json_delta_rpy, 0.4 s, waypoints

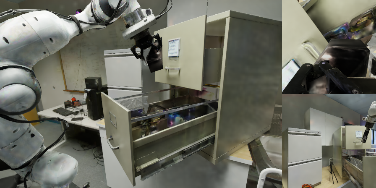R 440 -239 578, 46 -20 -87, -37 84 -39, 57. Camera -165 -553 590, 81 53 -24, 54 -84 -5

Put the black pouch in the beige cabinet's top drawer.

{"arm": {"position": {"x": 17.1, "y": -10.8, "z": 167.1}, "rotation": {"roll": 7.6, "pitch": -24.9, "yaw": -19.7}, "grip": 0.21}}
